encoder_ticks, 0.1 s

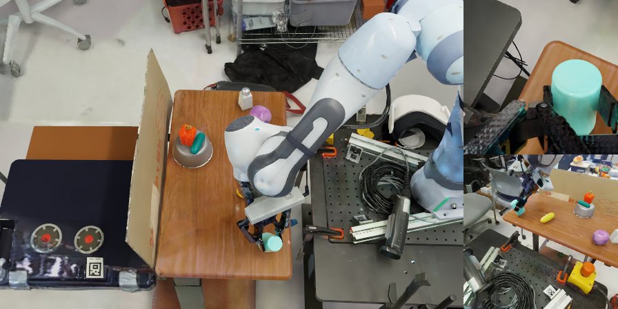R joints -4 22 18 -128 33 134 47, 454 214 56, -27 45 -85, 87 49 -2, 45. Camera 517 695 1250, 4 -52 -85, -100 -8 0
2008,2297,2249,590,2427,3569,2588,45

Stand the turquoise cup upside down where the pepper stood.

1931,2396,2273,691,2509,3413,2485,4
